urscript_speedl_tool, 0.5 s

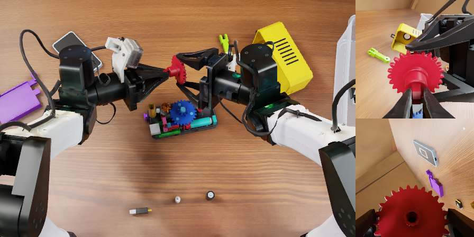R 19 765 357, -83 34 44, 3 82 -57, 63. L -22 760 346, 90 23 37, 44 -43 -79, 8. Camera 906, 1 95 31, 100 -1 0

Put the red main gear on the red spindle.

speedl(in_tool([0.000, 0.002, -0.001, -0.01, 0.00, 0.01]), a=5) # right
rq_move(56) # right
speedl(in_tool([-0.003, -0.002, -0.001, 0.02, 0.00, -0.01]), a=5) # left
rq_move(255) # left
